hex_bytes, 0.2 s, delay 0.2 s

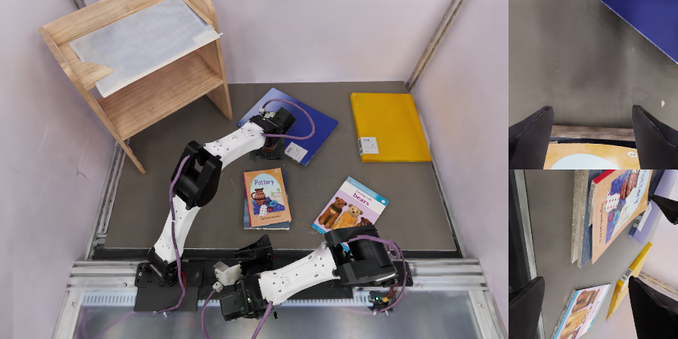R -5 877 227, -15 57 81, -9 -82 56, 69. L 4 915 554, -6 91 42, 100 6 0, 63. Camera 954, -4 87 48, 100 4 0

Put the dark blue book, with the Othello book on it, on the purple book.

8047AB8598008008003B57BE7F08627F87FE8134B9
